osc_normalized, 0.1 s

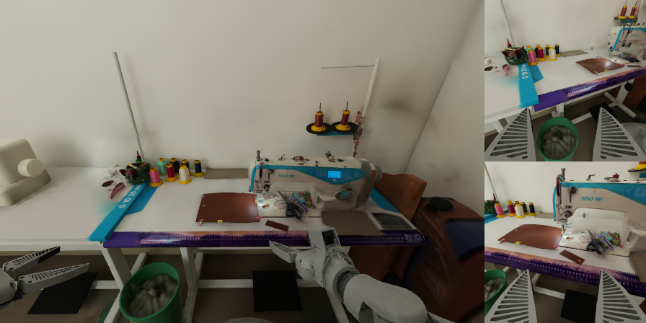R 312 -131 84, 85 22 -47, 25 -97 0, 119. L 230 489 109, 80 -37 -47, -42 -91 0, 119. Base. Camera -123 24 582, 89 -1 -45, -1 -100 0

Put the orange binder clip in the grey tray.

[0.000, 0.000, 0.000, 0.000, 0.000, 0.000, -0.98, 0.000, 0.000, 0.000, 0.000, 0.000, 0.000, -0.99, 0.032, -0.004, 0.000]
